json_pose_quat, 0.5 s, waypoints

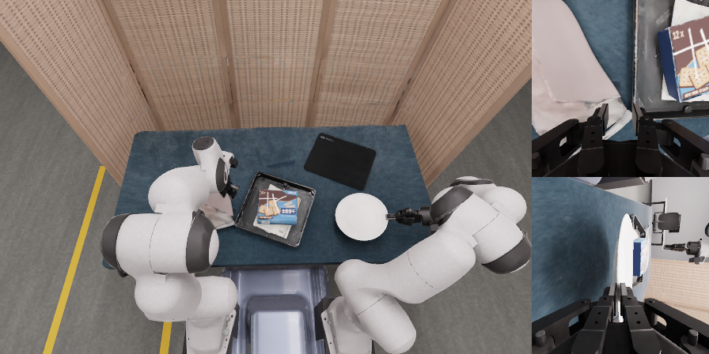R 358 -445 108, 9 93 -35, 4 35 94, 4. L 423 211 153, -5 -12 -99, -32 -94 12, 29. Camera -126 28 1239, 50 2 -86, 3 -100 -1
{"right": {"position": [0.358, -0.445, 0.108], "rotation": [0.026, 0.044, 0.821, 0.568], "gripper": 0.004}, "left": {"position": [0.423, 0.211, 0.153], "rotation": [0.061, 0.985, -0.163, -0.014], "gripper": 0.029}}

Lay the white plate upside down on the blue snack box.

{"right": {"position": [0.361, -0.441, 0.116], "rotation": [0.037, 0.052, 0.818, 0.572], "gripper": 0.000}}
